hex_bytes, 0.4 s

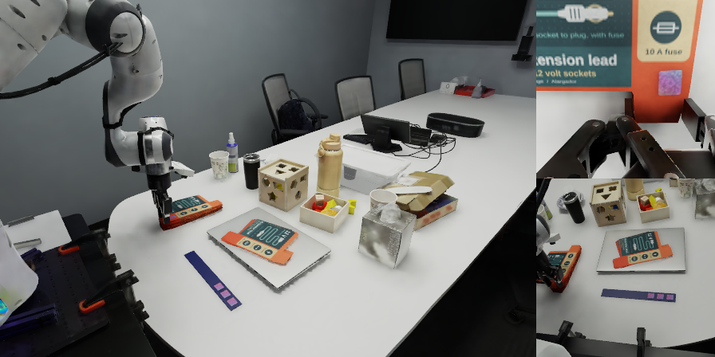R -369 591 914, -1 99 -12, 59 -9 -80, 49. Camera 629, -1 44 90, 100 2 0

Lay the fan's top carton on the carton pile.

7F88038038008008008EC
